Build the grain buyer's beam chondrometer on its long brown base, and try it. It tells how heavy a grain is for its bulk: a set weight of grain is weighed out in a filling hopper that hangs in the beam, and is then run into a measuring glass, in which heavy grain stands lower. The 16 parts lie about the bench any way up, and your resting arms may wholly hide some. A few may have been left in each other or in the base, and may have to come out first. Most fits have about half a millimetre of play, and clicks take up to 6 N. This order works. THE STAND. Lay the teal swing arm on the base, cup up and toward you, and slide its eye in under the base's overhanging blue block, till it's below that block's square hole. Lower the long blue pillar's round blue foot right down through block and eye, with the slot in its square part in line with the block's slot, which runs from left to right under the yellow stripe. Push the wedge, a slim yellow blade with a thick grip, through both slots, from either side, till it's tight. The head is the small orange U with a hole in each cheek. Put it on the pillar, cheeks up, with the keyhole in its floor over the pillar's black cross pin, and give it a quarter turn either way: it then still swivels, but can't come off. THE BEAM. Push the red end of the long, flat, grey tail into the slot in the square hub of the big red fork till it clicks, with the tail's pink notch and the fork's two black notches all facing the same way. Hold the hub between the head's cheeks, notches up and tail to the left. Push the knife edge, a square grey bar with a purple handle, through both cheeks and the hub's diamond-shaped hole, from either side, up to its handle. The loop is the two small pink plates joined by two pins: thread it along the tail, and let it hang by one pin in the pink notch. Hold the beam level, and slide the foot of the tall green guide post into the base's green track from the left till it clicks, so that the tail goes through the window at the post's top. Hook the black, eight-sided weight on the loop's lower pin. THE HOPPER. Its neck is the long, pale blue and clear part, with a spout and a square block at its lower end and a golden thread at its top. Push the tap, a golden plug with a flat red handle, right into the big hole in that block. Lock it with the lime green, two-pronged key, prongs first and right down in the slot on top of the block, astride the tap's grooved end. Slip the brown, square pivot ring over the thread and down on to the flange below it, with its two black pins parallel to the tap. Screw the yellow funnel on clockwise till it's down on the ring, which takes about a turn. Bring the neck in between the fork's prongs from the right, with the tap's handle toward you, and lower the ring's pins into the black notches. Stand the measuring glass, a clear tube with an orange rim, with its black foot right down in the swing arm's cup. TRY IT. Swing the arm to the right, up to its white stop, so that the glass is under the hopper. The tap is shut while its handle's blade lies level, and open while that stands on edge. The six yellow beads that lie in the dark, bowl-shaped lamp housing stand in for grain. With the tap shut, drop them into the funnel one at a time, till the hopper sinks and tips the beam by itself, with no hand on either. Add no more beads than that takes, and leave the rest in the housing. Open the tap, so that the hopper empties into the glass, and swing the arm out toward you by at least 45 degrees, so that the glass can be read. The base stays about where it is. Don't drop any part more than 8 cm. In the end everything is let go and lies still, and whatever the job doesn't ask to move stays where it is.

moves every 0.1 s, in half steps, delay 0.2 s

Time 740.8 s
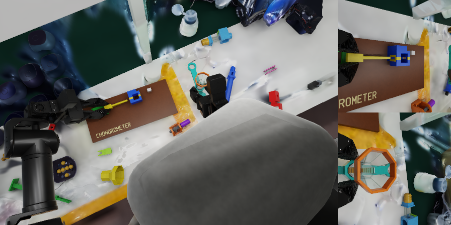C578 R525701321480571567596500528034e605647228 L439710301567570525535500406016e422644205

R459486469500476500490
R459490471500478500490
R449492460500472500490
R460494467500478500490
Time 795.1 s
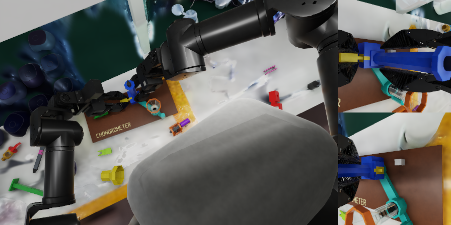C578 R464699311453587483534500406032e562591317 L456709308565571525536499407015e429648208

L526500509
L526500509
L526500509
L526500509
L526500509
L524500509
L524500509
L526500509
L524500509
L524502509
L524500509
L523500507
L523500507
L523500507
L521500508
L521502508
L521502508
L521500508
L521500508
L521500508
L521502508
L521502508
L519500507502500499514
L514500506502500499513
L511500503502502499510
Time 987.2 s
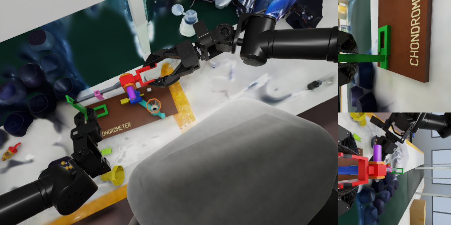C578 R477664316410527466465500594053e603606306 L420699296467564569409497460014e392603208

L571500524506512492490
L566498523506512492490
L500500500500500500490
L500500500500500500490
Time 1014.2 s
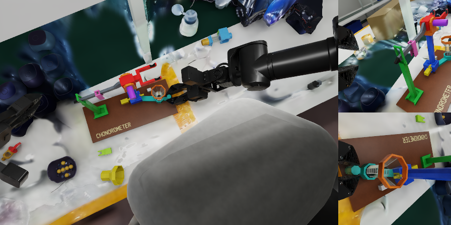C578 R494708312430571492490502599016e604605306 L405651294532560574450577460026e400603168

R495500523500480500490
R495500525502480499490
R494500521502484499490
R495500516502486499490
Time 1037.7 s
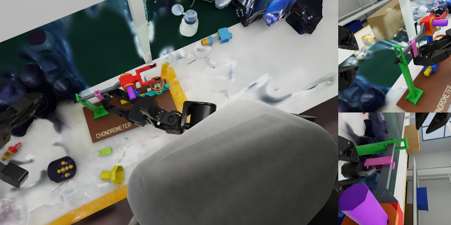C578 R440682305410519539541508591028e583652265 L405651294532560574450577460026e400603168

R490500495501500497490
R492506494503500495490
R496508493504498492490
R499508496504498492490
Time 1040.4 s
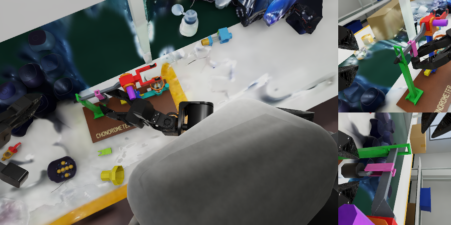C578 R441682302411524540541502591044e584651268 L405651294532560574450577460026e400603168

R557488475498496494500
R559488475498496494500
R560490477499496492500
R564488475499496490500
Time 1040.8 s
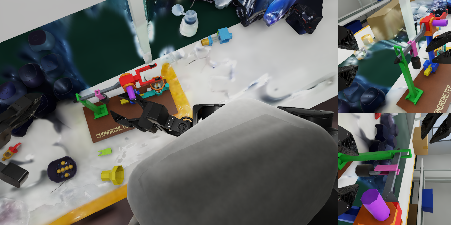C578 R452680298412527538540501592052e595648268 L405651294532560574450577460026e400603168

R568488476499496490500
R542490487498496494500
R546496498499496490500e538466521
R562496503500494485500
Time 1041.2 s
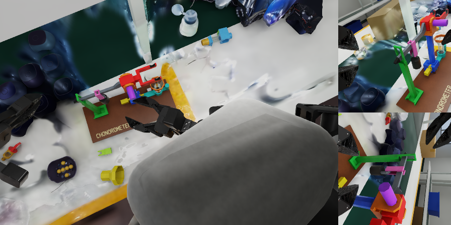C578 R464679293413533535537499593053e607642269 L405651294532560574450577460026e400603168

R563492507501492485500
R557494522499492484500
R558498536500492481500
R559496546502492480500
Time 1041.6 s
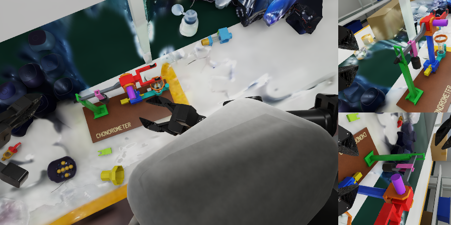C578 R476679293415543531533497594053e616633273 L405651294532560574450577460026e400603168

R557498547500490479500
R554498552502490479500
R554498556502492480500
R533496538500494487500
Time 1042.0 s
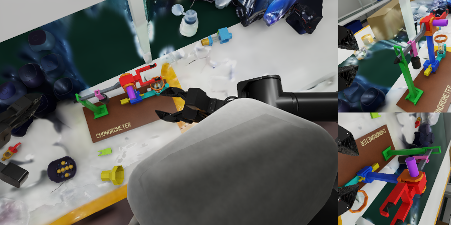C578 R487681299420555525526494596053e622624279 L405651294532560574450577460026e400603168

R535498537502494487500
R549502541500492481500
R558502555502492479500
R534496540502496487500
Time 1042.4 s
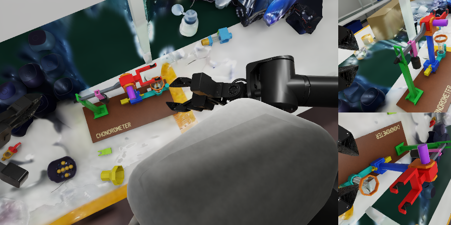C578 R497682308428566519518491598053e624616283 L405651294532560574450577460026e400603168

R535498537500496487500
R548502539498492482500
R558502557501492477500
R534498540502494487500
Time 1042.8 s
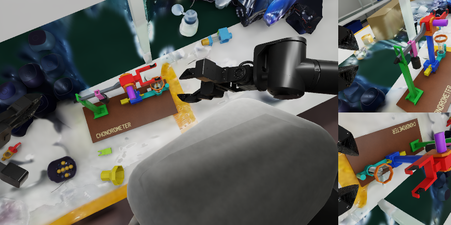C578 R504683314434574515512490599053e625611286 L405651294532560574450577460026e400603168

R533498538502494487500e499476515
R550506537498492480500
R558502555502492479500
R537500537500496487500
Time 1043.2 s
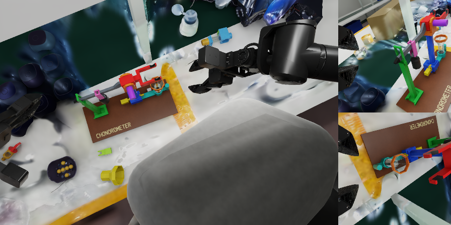C578 R514684321444582511505490599053e625606289 L405651294532560574450577460026e400603168

R538502534500496485500
R550506539498492482500
R554504550500490479500
R535502531500494485500
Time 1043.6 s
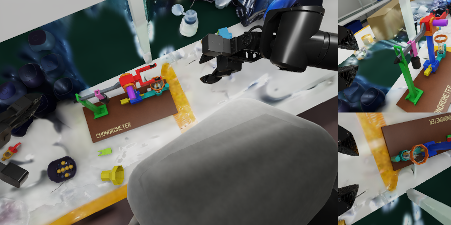C578 R525685331456589508498490599053e624603292 L405651294532560574450577460026e400603168

R533502531500494487500
R548504537498492482500
R558506549499492477500
R533502531500494485500
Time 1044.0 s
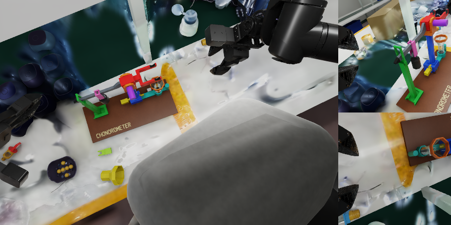C578 R534686338467594505490491599053e622601295 L405651294532560574450577460026e400603168

R528504535500494487500
R536508547498492482500
R543508556500492479500
R525510559501492483500
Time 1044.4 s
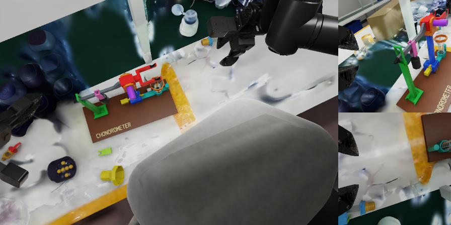C578 R543687346480598503484494599053e619599298 L405651294532560574450577460026e400603168

R515514567499494484500
R507514563498494486500
R500512565500496487500
R493512565501498489500
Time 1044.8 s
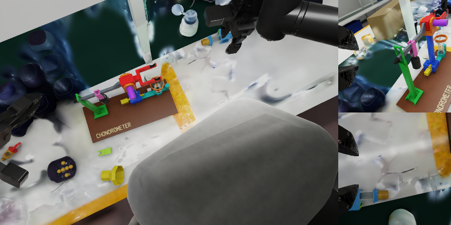C578 R548690357491600502478496598053e612600303 L405651294532560574450577460026e400603168

R489512556499496492500
R494510546500498494500
R498506526
R499512515499500498500
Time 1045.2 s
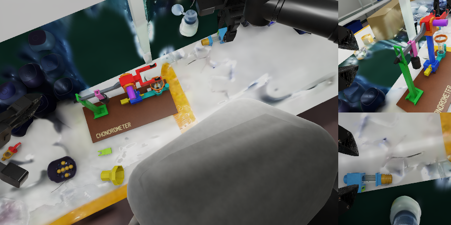C578 R546693370499600501475498597053e600601309 L405651294532560574450577460026e400603168

R499520511
R499520509499500498500
R500518506
R499516504
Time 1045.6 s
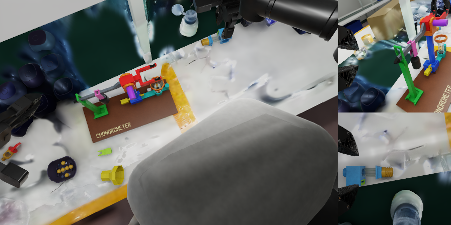C578 R546695374500600502474498597053e596602311 L405651294532560574450577460026e400603168

R501514504499498498500
R499512503
R499510503
R501512504
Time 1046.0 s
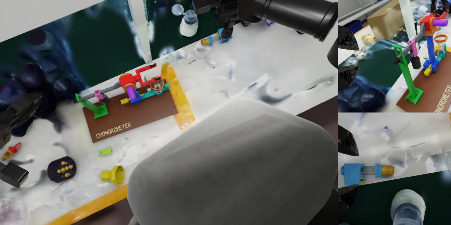C578 R546698376502600502474499597053e593603311 L405651294532560574450577460026e400603168

R501510504
R500506500
hold
hold
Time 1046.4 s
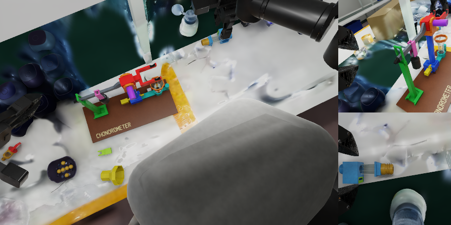C578 R546700376502600501474499596053e591604311 L405651294532560574450577460026e400603168

hold
R499524498499500498490
R501544497499500498490
R502540493497500499492
R503532497
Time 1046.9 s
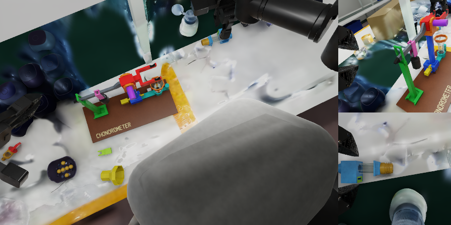C578 R546703377502600502474499596049e590605311 L405651294532560574450577460026e400603168

R500528500
R501526496
R501516497
R499514498
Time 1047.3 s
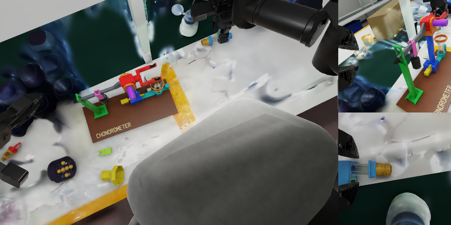C578 R546709376503600501474500596044e587608311 L405651294532560574450577460026e400603168

R499514498
R499514498
R500512500
R499512498
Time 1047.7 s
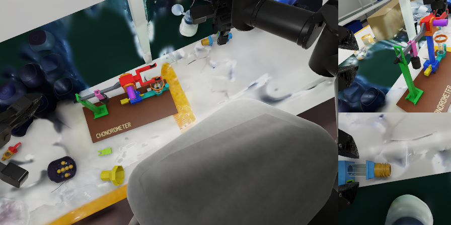C578 R546712376503600501474500596044e586610311 L405651294532560574450577460026e400603168

R499512498
R499510498
R499506498
hold
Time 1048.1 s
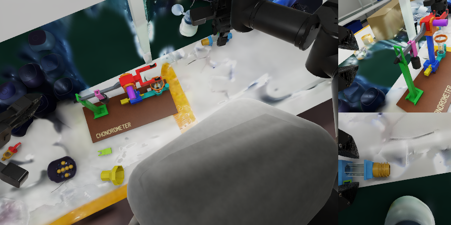C578 R546715376503600501474500596044e585611310 L405651294532560574450577460026e400603168

hold
hold
R500500500500500500460
R500500500500500500460
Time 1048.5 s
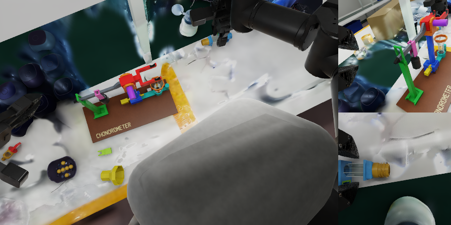C578 R546715376503600501474500596044e584611310 L405651294532560574450577460026e400603168

R500500500500500500467
R500500500500500500477
R500500500500500500477
R500500500500500500477
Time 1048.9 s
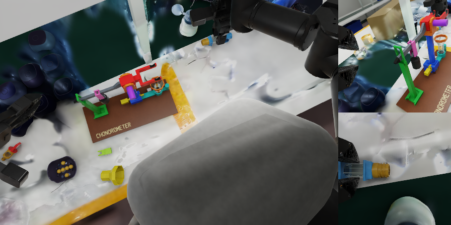C578 R546715376503600501474500596024e584611310 L405651294532560574450577460026e400603168

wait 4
R500474500
R500448500
R499430504
R497428505
R497412505
R495398504
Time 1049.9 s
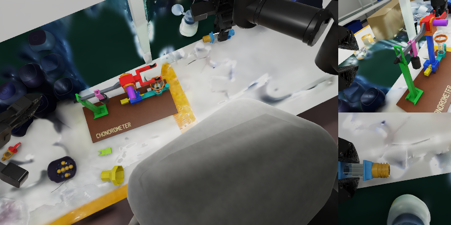C578 R546706375503600500474501597024e589606311 L405651294532560574450577460026e400603168

R494390506
R493388504
R498430507
R500474506
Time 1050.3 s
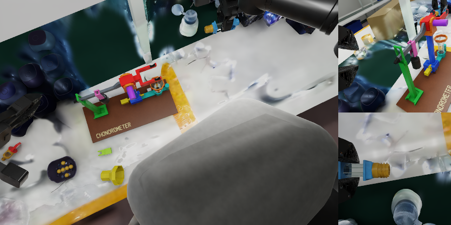C578 R545686374503600499474501597024e594598312 L405651294532560574450577460026e400603168

hold
hold
hold
hold
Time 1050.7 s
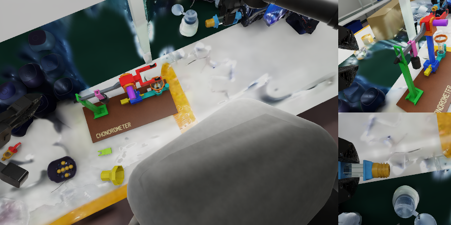C578 R545680375502600501474500596024e596595312 L405651294532560574450577460026e400603168

L500504500e498498501
L495512497497500503500e498498501
L489522493497502509500e498496501
L482534489496502514500e499494498
L478542484493502517500e499492498
L475548481492504521500e497490499
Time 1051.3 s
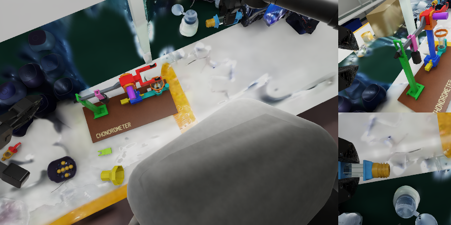C578 R545680375503600501474500596024e596595312 L404653293530561573447574459026e400602168

L470552478491506524500e497490499
L466558473490508526500e497490499
L461560470490510528500e497488499
L457562465489510531500e497486499
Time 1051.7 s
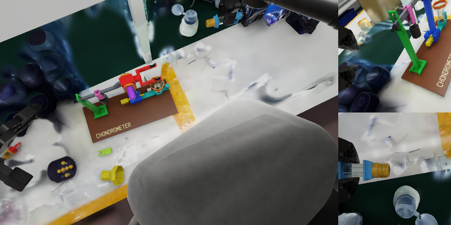C578 R545680375503600501474500596024e596595312 L397665288520571568433561457026e400600168

L453560465488512533500e497484499
L454558462488516535500e496484499
L452554461488518535500e496484499
L453550458486522536500e496486501
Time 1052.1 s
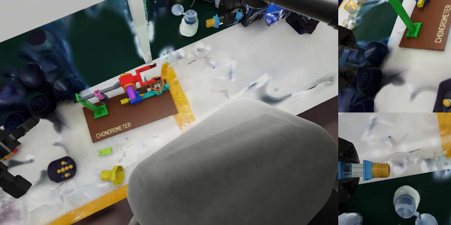C578 R545680375503600501474500596024e596595312 L387678281507579560418539459026e399598168

L451546459486524536500e496486501
L454542462486526536500e495486504
L456538462486528534500e495486504
L460532467485530532500e495486504
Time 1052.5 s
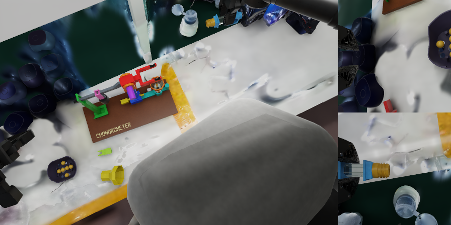C578 R545680375503600501474500596024e596595312 L375688273493585552405510471026e398595168

L461528469485530532500e496486506
L466524473485532532500e496488506
L471522474484532530500e496488506
L476518478486532528500e496490506
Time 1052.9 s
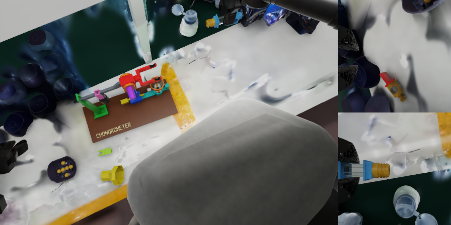C578 R545680375503600501474500596024e596595312 L366694265482587546402483493026e397593169

L479516481487532525500e496490506
L482514485486532523500e496492508
L488512487486530521500e494494508
L491510490487528519500e496494508
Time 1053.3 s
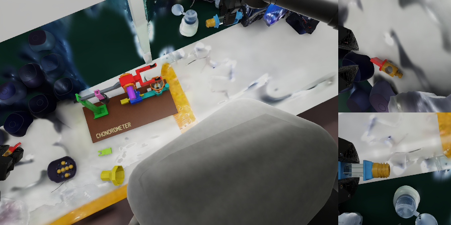C578 R545680375503600501474500596024e596595312 L360697261474587543407465515026e397591169

L494510494487528517500e496496508
L496508493488524514500e496496508
L501508496489520512500e496496506
L501506496491518511500e497496505
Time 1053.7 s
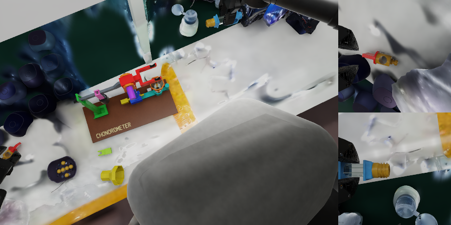C578 R545680375503600501474500596024e596595312 L356699259469587540421454540026e396589171

L502506499494516508500e497498505
L501506497496512506500e499498503
L500502500497506503500e499500503
Le499500503
